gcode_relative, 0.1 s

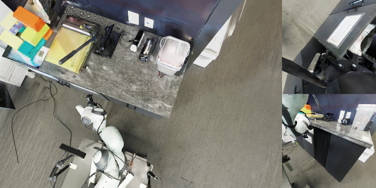R 635 399 209, 49 30 -82, 52 65 55, 76. Camera 574 -81 1833, 16 7 -98, 40 -92 0

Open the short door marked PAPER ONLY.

G91 G1 X9.4 Y3.1 Z-0.7 A1.2 B-0.3 C-2.2 S75.8
